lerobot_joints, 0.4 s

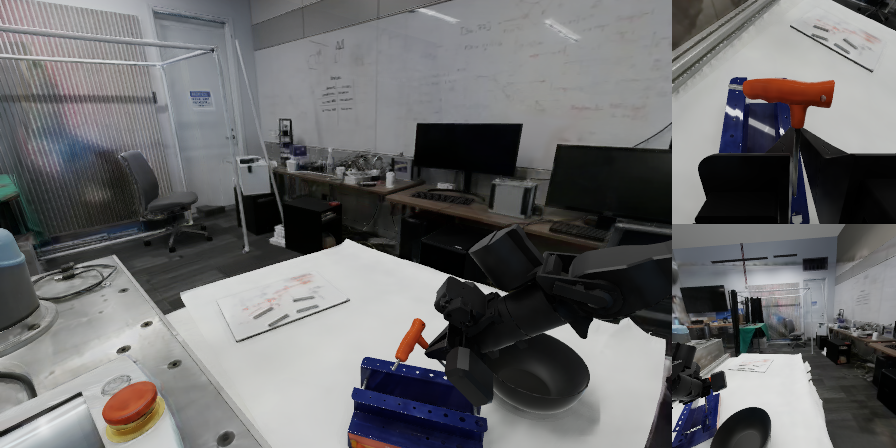R joints 19 112 75 -8 -5 -15, 489 181 131, 65 31 -70, 53 -84 13, 3. Camera 234 530 490, 78 -53 -34, -57 -82 -2
{"j1.pos": 18.8, "j2.pos": 111.7, "j3.pos": 75.1, "j4.pos": -7.7, "j5.pos": -4.8, "j6.pos": -14.9, "grip.pos": 3}

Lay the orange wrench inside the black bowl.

{"j1.pos": 19.1, "j2.pos": 111.6, "j3.pos": 77.5, "j4.pos": -7.8, "j5.pos": -5.3, "j6.pos": -14.0, "grip.pos": 0}
